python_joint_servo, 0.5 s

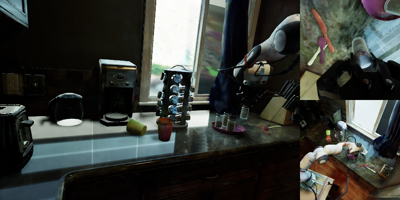R joints -35 49 -16 -72 12 137 13, 561 -597 126, 14 -24 -96, 90 44 2, 43. Camera 80 583 349, 77 -60 -19, -60 -80 7
arm.servo_j([-0.607, 0.859, -0.281, -1.261, 0.214, 2.383, 0.223])
arm.gripper.move(0.043)

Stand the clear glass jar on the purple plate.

arm.servo_j([-0.599, 0.839, -0.293, -1.265, 0.191, 2.344, 0.223])
arm.gripper.move(0.003)
